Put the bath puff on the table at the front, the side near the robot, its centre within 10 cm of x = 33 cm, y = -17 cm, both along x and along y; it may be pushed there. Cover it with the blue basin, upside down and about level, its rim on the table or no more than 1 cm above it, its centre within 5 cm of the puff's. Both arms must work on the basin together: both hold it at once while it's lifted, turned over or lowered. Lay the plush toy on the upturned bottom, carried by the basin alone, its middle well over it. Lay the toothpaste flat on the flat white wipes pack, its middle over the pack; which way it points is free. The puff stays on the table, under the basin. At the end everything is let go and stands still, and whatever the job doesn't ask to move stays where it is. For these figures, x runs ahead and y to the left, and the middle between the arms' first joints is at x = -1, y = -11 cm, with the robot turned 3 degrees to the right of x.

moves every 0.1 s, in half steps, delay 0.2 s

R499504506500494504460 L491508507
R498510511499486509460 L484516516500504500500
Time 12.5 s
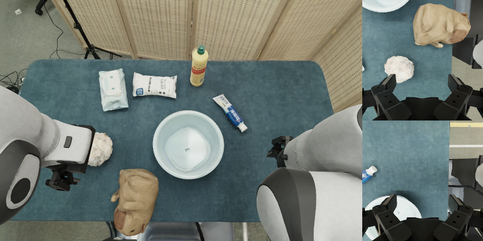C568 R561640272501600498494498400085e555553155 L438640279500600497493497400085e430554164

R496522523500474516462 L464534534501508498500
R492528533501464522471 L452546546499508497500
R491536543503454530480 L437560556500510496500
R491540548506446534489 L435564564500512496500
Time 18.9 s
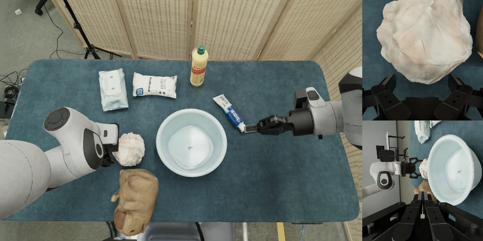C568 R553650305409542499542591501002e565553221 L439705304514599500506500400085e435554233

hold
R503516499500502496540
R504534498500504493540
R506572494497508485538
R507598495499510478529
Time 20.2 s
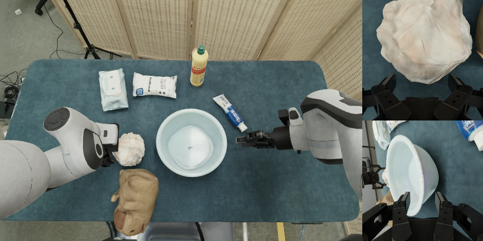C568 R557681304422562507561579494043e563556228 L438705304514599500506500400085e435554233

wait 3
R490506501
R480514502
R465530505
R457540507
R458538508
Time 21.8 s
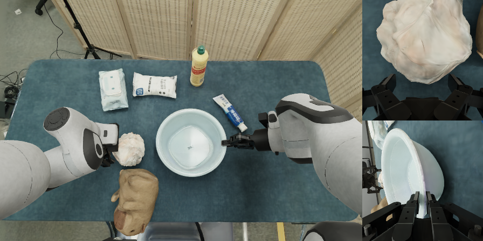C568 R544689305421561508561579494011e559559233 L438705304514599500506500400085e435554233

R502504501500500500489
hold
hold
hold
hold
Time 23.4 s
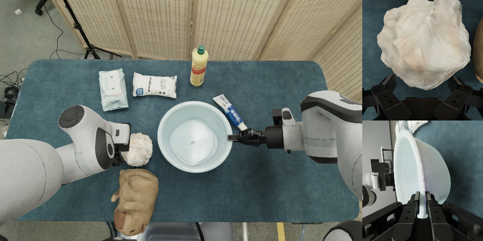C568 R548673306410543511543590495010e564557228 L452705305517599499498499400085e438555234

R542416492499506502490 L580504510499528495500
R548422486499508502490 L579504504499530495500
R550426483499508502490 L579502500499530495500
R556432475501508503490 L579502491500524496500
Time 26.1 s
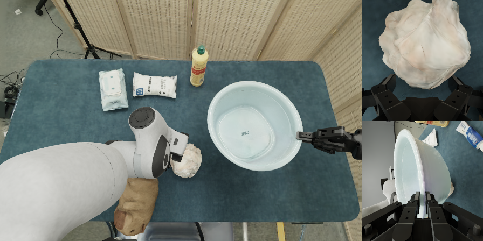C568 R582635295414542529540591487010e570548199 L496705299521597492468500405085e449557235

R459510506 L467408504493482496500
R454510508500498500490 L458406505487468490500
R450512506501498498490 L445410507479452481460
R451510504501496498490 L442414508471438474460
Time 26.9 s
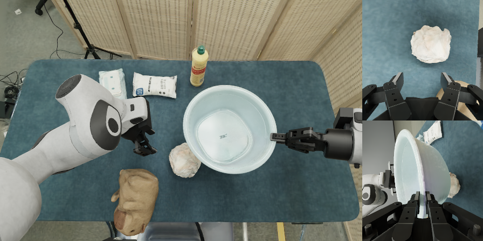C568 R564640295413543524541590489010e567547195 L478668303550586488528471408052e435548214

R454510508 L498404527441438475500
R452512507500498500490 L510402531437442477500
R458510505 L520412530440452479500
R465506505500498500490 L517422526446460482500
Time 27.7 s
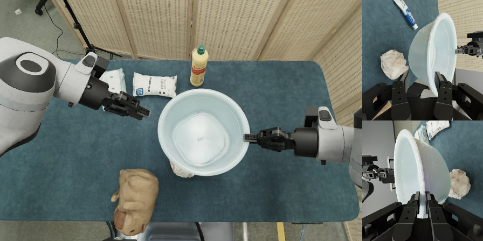C568 R549643296412543520542590490010e565547194 L479637312581556483554417484043e431548216

hold
L498498496
L498498496
hold
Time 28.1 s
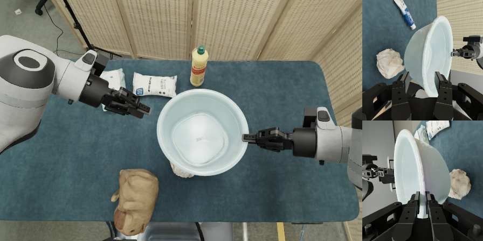C568 R549643296412543520541590490010e565547194 L479636313582554482553416489043e431549217

hold
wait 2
L510504499
L520508498
L536516498
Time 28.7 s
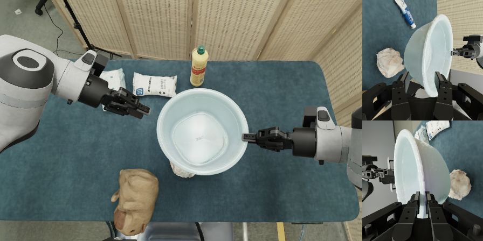C568 R549643296412543520541590490010e565547194 L479636313582554482553416489043e431548217

L546522497
L544526496
L535524495
L522516499501498498460
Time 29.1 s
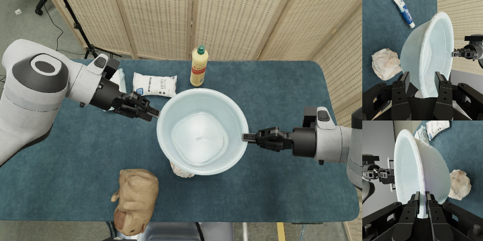C568 R549643296412543520541590490010e565547194 L487639311582555481554416489043e432549218

L514510499501498498460
L509506501503500499461
L504504500502500501471
L503502502500498500481
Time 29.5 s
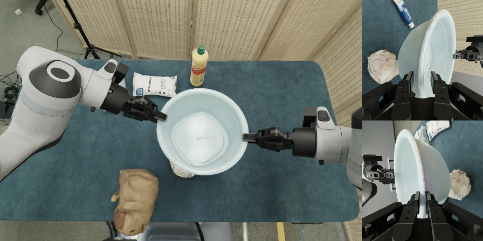C568 R549643296412543520541590490010e565547194 L490642311582554482553416489024e433549218

L503500499498500499489
L503500499501500498489
L503500499501500498489
hold
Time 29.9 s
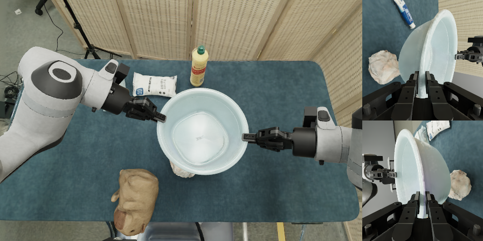C568 R549643296412543521541590490010e565547194 L490642311582555482554417489011e433549218

hold
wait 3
R496500500494498503491 L498498499492500498490
R491498499487498506491 L495498497485500498490
R482498499476498514491 L486496496473500495490
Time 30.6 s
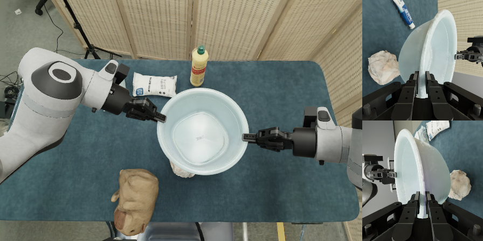C568 R549643296412543520541590488010e565547195 L490642311582554482553416490011e433549220

R478496499468500519491 L480496495463500497490
R470494496457502526491 L469494493447498492490
R468492500449506528490 L465494493438496491490
R462490501444508532490 L460494493432492493490
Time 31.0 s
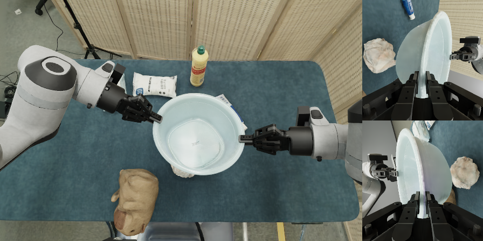C568 R544642294407535510530589466010e565548201 L486641309584544470550415515012e432552227

R464492502442512531490 L460494493431490495490
R463492499441514530490 L459492490431486495490
R463494499440516527490 L458492492430484496490
R463494499439518525490 L457492491431480499490
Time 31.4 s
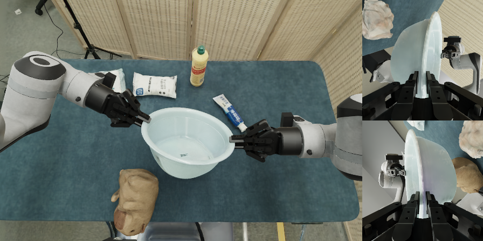C568 R537640293401516505507569428010e565549209 L478640308589522460543432559013e429557238

R464496498437518524490 L457490491432478502490
R469500498437518521490 L460498488432476505490
R473502498438520519490 L465502489433476507490
R486516501436520514490 L478514490434472510490
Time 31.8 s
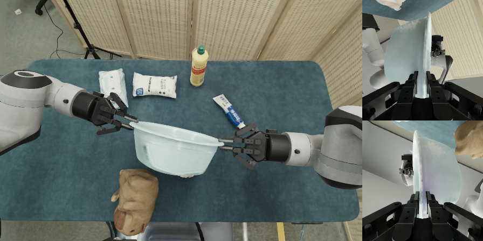C568 R530639292401503511490534406011e565549210 L470640307594506467533466588013e426559241

R494526499437520512491 L486522487435470513490
R507542504436518507493 L502540485436468518493
R514550504434518506493 L509548484436470518493
R525558505434516501493 L520556486437470521493
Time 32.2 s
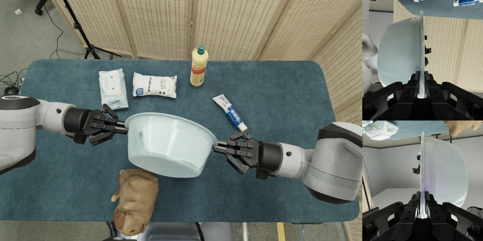C568 R527644292403501525475479405008e565549208 L466645304599502488511522597008e424556236

R529562506436514499492 L523562484436470523492
R532566509434510494492 L525566485435470527492
R532562512433508491491 L525564485435472527491
R531562511434506487491 L525566489435476527491
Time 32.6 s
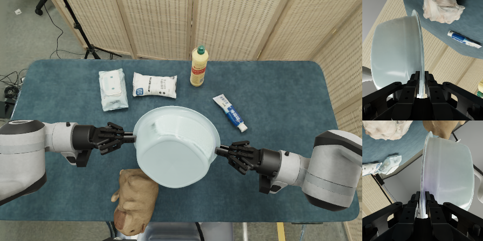C568 R532656293406514531467441427009e565549210 L470656301599514504488559580009e426553229

R527564509434504487491 L522568494434478529491
R524570510436504483491 L521570496437484528491
R524572510438502482491 L520572498440486527491
R518574508447500483491 L517576498449492524491
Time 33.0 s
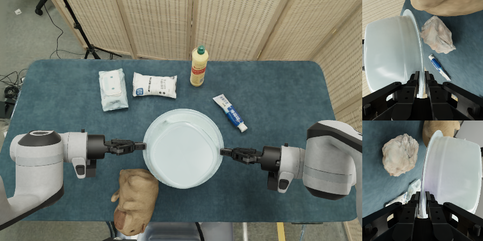C568 R538670295410536523458416466009e564551215 L474670299593536509464584540009e429551224

R512574507457498486491 L512582503457498521491
R509578505471498490491 L509582505470500512491
R504578505481498493491 L504578505479502508491
R501568503491500499491 L501572503490500506491
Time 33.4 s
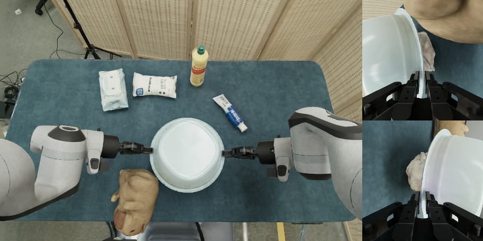C568 R542686296415551508448414498009e563556228 L478686299586551499449586507009e433554232

R500562504 L500564504
R500550504 L501554503
R499544502 L500548500
R497530505 L501534503
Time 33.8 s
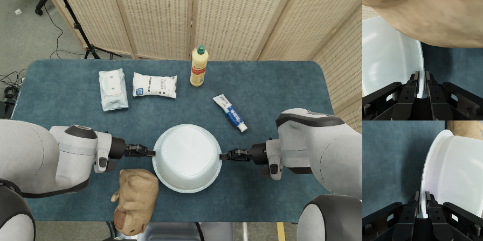C568 R543700296415553504447415503009e562564239 L478699299585553495447585502009e435561244

R498520503 L499526502
R498510503 L499516502
R498508503 L499512502
R498504503 L499508502
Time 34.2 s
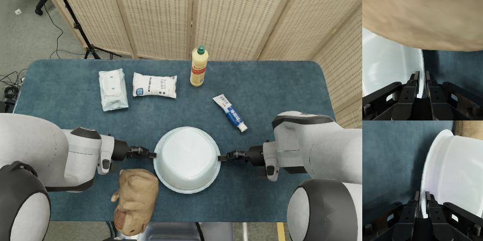C568 R543706296416553504447415503009e563568244 L478706299585553496447585502009e436565250

L500506500
L500504500
hold
hold
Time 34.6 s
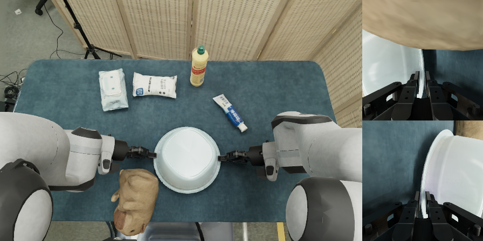C568 R543707296415553504447415503009e563569245 L478706299585553496447585502009e436565250

hold
hold
hold
R500498500500500500514 L498502499500502500514
R503498499500500500511 L496502500500502500511
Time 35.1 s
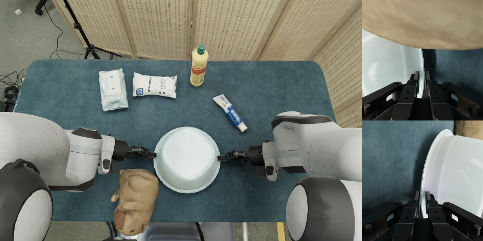C568 R543707296415553504447415503009e563569245 L478707299585553496447585502009e436565251

R510498499500500500510 L488500500500500500511
R518498497 L483496502
R536488498 L466484503
R549476496 L455472502
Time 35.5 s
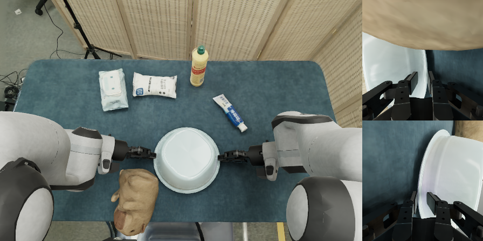C568 R543706296415553504448415503020e563568245 L477707299584554495446584502020e435565250

R554452504504498493500 L446446501503502502500
R553440508507496488500 L444430497507504504500
R551434532515494474500 L433414496515510514500
R550440550522490462500 L423410490524516519500
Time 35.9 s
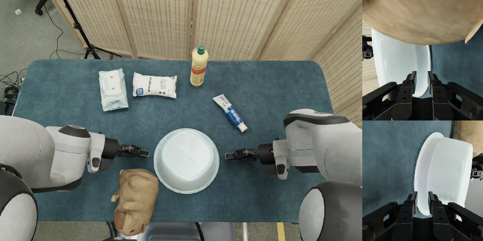C568 R552698298417555505445416499019e565564239 L468698300583555495445584505020e432560242

R543454574531484446540 L413412486532526528540
R539466588535480437540 L411418482537532531540
R534478592535476432540 L408422483537536536540
R529480589530474432540 L410422480535538535540
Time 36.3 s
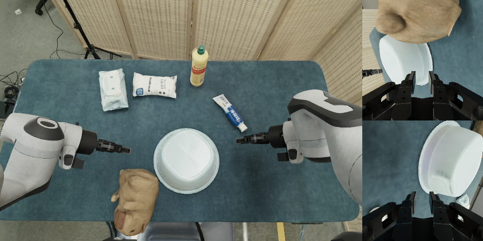C568 R561686314439579513422444474032e561556228 L452680299570571496435567535033e429550220

R527484576525476438532 L407422480533542535540
R523484567521478445524 L407422480528544535534
R520490544512484460515 L407424480524546535524
R519494532506492474506 L409422481524546535515
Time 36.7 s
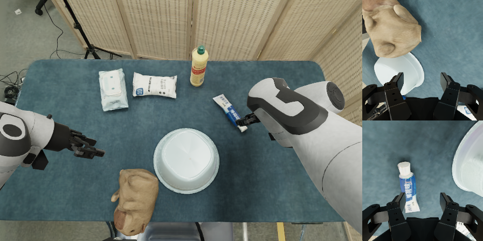C568 R563682329471593521414484452062e555555226 L436665296551586497436540566066e427547200

R518498513503496488500 L409422481519548534505
R516498505 L408424479515550537500
R512500500 L417432484509544533500
R512500500 L427440485507538527500
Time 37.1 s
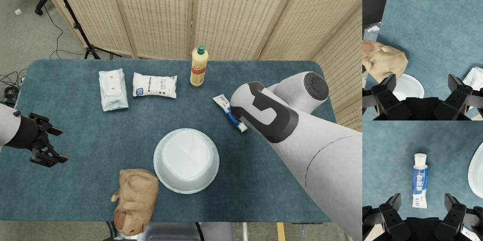C568 R564681335484596524416500446072e553556227 L418649294526597499459512590085e427548184

R512500500 L448460486503528518500
R509500501 L462474489502516513500
L482492492500508504500
L490498494
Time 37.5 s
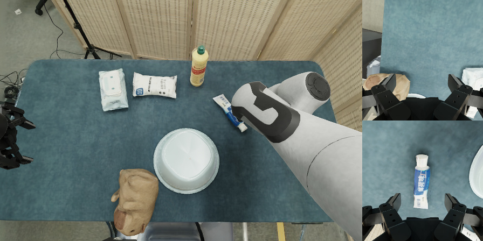C568 R565681335484596524416500446072e553555227 L405637292508600500482501598085e429549178

L494502494
L494502494
L496502495
L496502495
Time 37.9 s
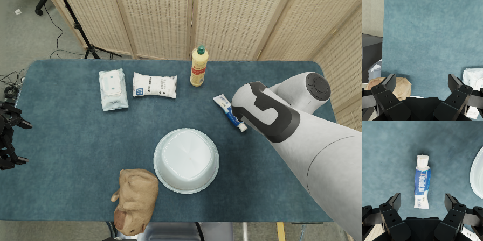C568 R565681335485596524416500446072e553556227 L404636292506600500484501599085e429549178

L495500497
hold
hold
hold
hold
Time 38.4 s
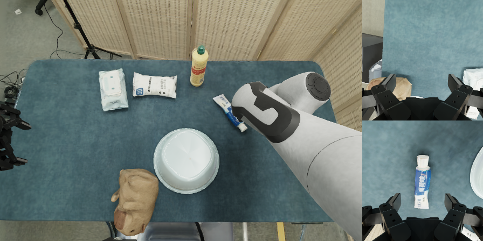C568 R566681335485596524416500446072e553556227 L403637291507600500484501599085e429549177

R497516505
R494534510500502500500
R488568521500504500500
R486586529
R487586530502502501500
R488572528501504503500
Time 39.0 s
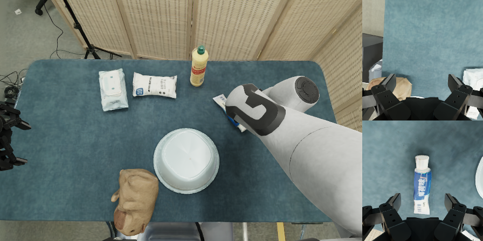C568 R564693337486596524415501448072e551561235 L403637291507600500484501599085e429549177

R491550520
R493542517
R496530511502498501460
R495520509502498501460
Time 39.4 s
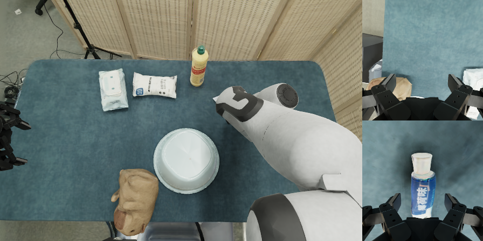C568 R562706341486596524414500449072e549569245 L403636291507600500484501599085e429549177

R497506505502500501460
R498500503502500501460
R500500500502500501460
R500500500501500503460
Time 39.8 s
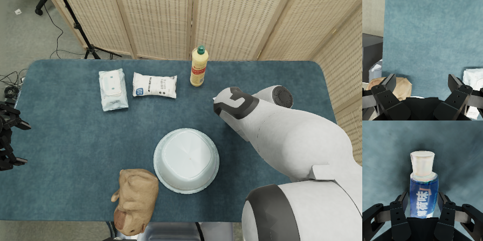C568 R561709342486596524414501449046e549571247 L403636291507600500484501599085e429549177

R500500500501500503460
R498500499499500502460
hold
hold
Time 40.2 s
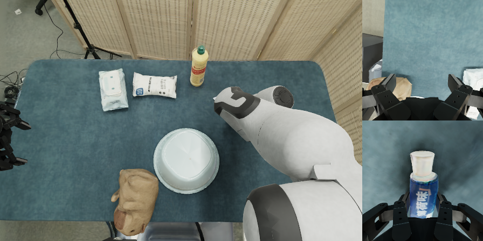C568 R561709342486596525414500449041e549571247 L403636291507600500484501599085e429549177

hold
R500490500
R500480500
R491460504501498498490
R484448504501496498490
R452448514498488499490
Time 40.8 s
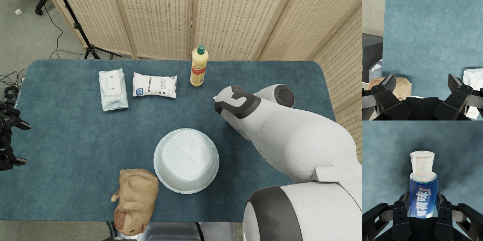C568 R561706343485596524414500449041e549570246 L403636291507600500484501599085e429549177

R433454523498482499490
R403468538498476499490
R386478544498470499490
R378486549498470499490
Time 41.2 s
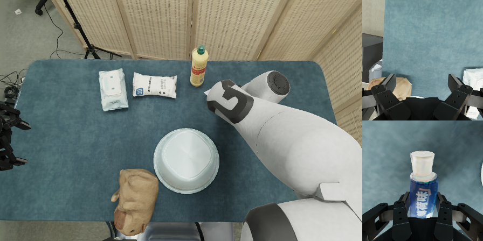C568 R549697346483596522421500439041e546567242 L403636291507600500484501599085e429549177

R383488554499470497490
R387490554500472500490
R391490556500474500490
R396494559500474500490
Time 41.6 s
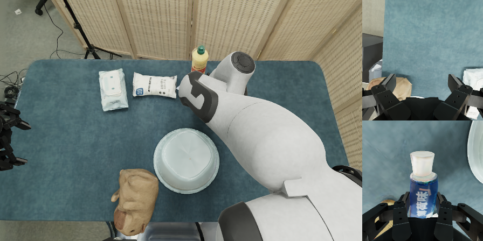C568 R523693355479596517437500422041e539572246 L403636291507600500484501599085e429549177

R398496559500476500490
R399496561501478503490
R401498562502476501490
R409498556500478500490
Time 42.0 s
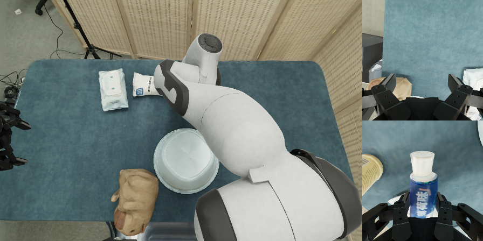C568 R500692366476596513453500412041e533582252 L403636291507600500484501599085e429549177

R421496549500482500490
R449496535499490502490
R469496526501494503490
R490498513
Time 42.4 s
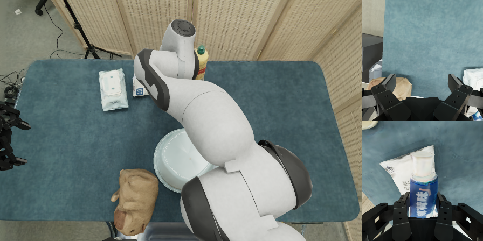C568 R480692376474596509467500406041e529597259 L403636291507600500484501599085e429549177

R496496507
hold
R501496503
hold
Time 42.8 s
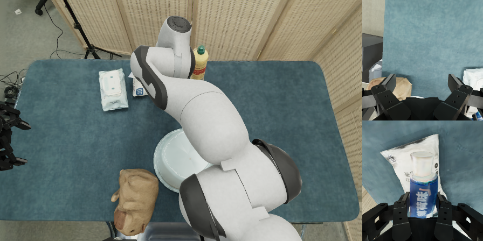C568 R479692378473596509468500405041e528601261 L403636291507600500484501599085e429549177

hold
hold
hold
hold
hold
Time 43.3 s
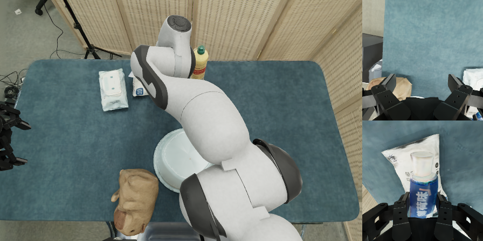C568 R479692378473596509468500405041e529601261 L403636291507600500484501599085e429549177

R500506500
R500510500
R500520500
R500528500
R499532502
R501530503
R501520503500498500526
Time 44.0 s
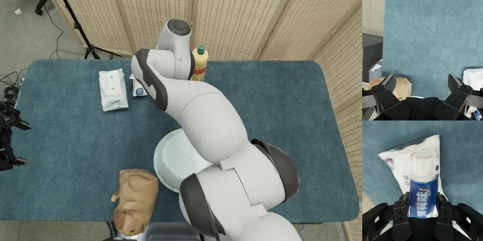C568 R479696378473596509468500405041e528603261 L403636291507600500484501599085e429549177

R499512502500498500526
R499504502500500500526
R500502500500500500519
R500502500500500500510
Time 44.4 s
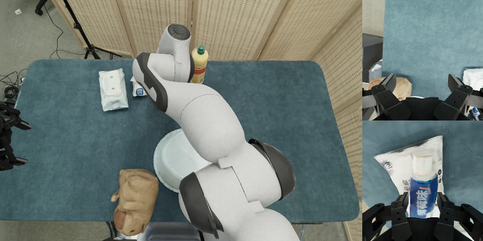C568 R479700378473596509469500405052e528605262 L403636291507600500484501599085e429549177

hold
hold
hold
R503492499
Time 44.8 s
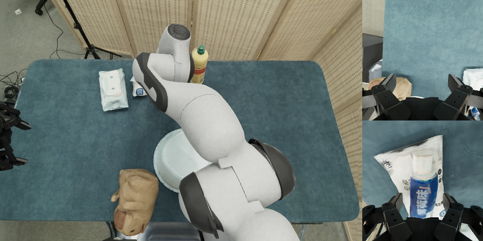C568 R479700378473596509468500405067e528605262 L403636291507600500484501599085e429549177

R503482499
R507460495
R511444490
R508432467499498495500
R504430449500496493500
R494434415499496490476
